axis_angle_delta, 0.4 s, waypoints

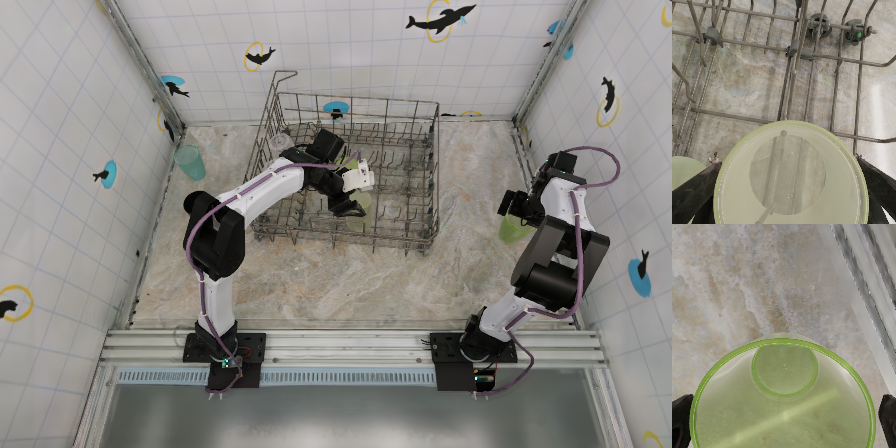R 314 -465 89, 24 -12 -96, -45 -89 0, 95. L 340 -37 138, 1 -64 -76, -100 -5 2, 65. Camera -177 -10 954, 49 4 -87, 1 -100 -4

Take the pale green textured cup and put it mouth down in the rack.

right position: -0.1 0.3 -0.6; rotation: 0.45 0.89 -0.04 0.1; gripper: 9.6
left position: -0.1 0.1 0.3; rotation: -0.43 -0.90 0.00 2.6; gripper: 2.4
